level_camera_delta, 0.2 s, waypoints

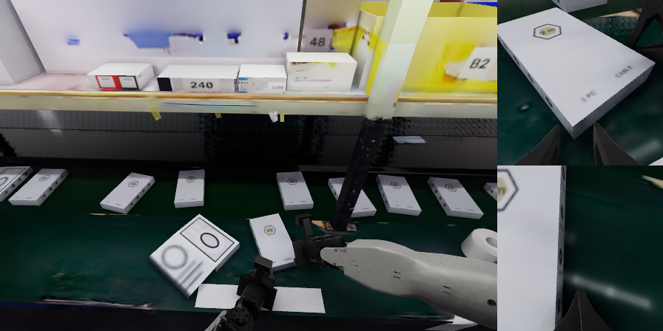R 164 698 448, -19 82 55, 96 5 26, 0. L 53 700 373, 37 42 83, 91 1 -42, 28. Base. Camera 717, 0 62 78, 100 0 0

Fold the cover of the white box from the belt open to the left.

R496501499500500500500 L502498503500500500499 B500500500
